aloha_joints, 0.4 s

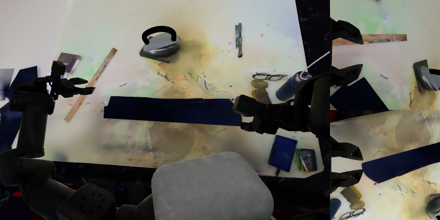R joints 61 -116 -73 -140 -101 67 -7, 323 -156 146, 20 26 -95, 94 -31 12, 25. L joints -45 74 -41 -64 31 28 -59, 515 577 75, 46 -31 -83, -60 -80 -4, 57. Camera 156 2 854, 27 20 -94, 6 -98 -19
[-0.778, 1.288, -0.720, -1.123, 0.539, 0.487, -1.036, 0.62, 1.064, -2.027, -1.280, -2.446, -1.765, 1.163, -0.120, 0.27]

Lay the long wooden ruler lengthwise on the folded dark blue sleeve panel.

[-0.885, 1.084, -0.627, -0.726, 0.345, 0.443, -1.062, 0.63, 0.959, -1.800, -1.323, -2.538, -1.857, 1.260, -0.076, 0.28]
